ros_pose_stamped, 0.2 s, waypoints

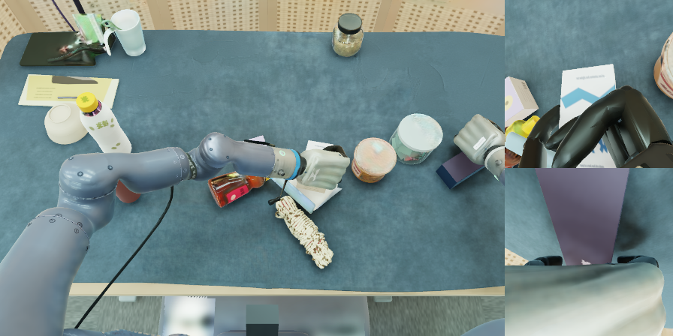R 500 -498 32, 7 -50 -86, 81 53 -24, 69, tips -16 83 132, -24 140 143, -35 75 101, -46 77 80, -64 76 77. L 435 -101 62, 52 9 -85, -20 -95 -23, 62, tips 4 84 132, 17 137 147, 28 73 101, 37 82 77, 52 86 66. Camera 16 -3 872, 44 5 -90, 6 -100 -2
right_pose: {position: {x: 0.4995, y: -0.4977, z: 0.0321}, orientation: {x: 0.435, y: 0.861, z: -0.216, w: 0.150}}
right_gripper: {position: 0.0686}
right_thumb: {thumb_x: -0.0161, thumb_y: 0.0827, thumb_z: 0.1316}
right_index: {index_x: -0.0240, index_y: 0.1404, index_z: 0.1432}
right_middle: {middle_x: -0.0349, middle_y: 0.0746, middle_z: 0.1011}
right_ring: {ring_x: -0.0461, ring_y: 0.0769, ring_z: 0.0804}
right_little: {little_x: -0.0639, little_y: 0.0759, little_z: 0.0772}
left_pose: {position: {x: 0.4346, y: -0.1011, z: 0.0622}, orientation: {x: -0.952, y: 0.130, z: -0.264, w: 0.083}}
left_gripper: {position: 0.0618}
left_thumb: {thumb_x: 0.0042, thumb_y: 0.0839, thumb_z: 0.1324}
left_index: {index_x: 0.0173, index_y: 0.1367, index_z: 0.1468}
left_middle: {middle_x: 0.0285, middle_y: 0.0727, middle_z: 0.1006}
left_ring: {ring_x: 0.0372, ring_y: 0.0821, ring_z: 0.0772}
left_little: {little_x: 0.0522, little_y: 0.0858, little_z: 0.0663}

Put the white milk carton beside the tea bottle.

right_pose: {position: {x: 0.4995, y: -0.4980, z: 0.0323}, orientation: {x: 0.435, y: 0.861, z: -0.216, w: 0.150}}
right_gripper: {position: 0.0758}
right_thumb: {thumb_x: -0.0159, thumb_y: 0.0835, thumb_z: 0.1309}
right_index: {index_x: -0.0240, index_y: 0.1403, index_z: 0.1432}
left_pose: {position: {x: 0.4358, y: -0.1014, z: 0.0996}, orientation: {x: -0.950, y: 0.133, z: -0.268, w: 0.084}}
left_gripper: {position: 0.0171}
left_middle: {middle_x: 0.0284, middle_y: 0.0727, middle_z: 0.1005}
